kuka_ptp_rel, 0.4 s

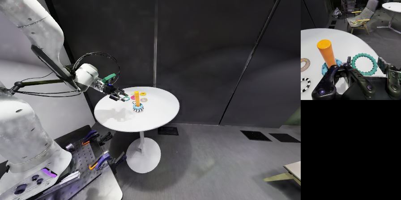R joints 23 -1 9 -149 -80 120 -35, 467 69 188, 57 -66 -49, -76 -65 -2, 65. Camera 192 -485 498, 61 63 -49, 72 -70 -1

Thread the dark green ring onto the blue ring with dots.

PTP_REL {A1 -1.93, A2 6.85, A3 -0.26, A4 10.33, A5 -0.36, A6 -0.32, A7 -4.14}
GRIP(44.3)
